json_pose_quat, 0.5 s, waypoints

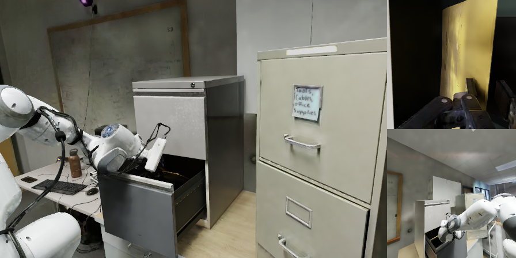R 633 166 287, 69 -4 -72, -72 -3 -69, 28. Camera -174 -560 735, 81 54 -23, 55 -83 -5
{"arm": {"position": [0.633, 0.166, 0.287], "rotation": [0.246, -0.661, 0.650, -0.282], "gripper": 0.028}}

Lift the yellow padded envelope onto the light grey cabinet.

{"arm": {"position": [0.643, 0.169, 0.282], "rotation": [0.245, -0.663, 0.647, -0.286], "gripper": 0.000}}
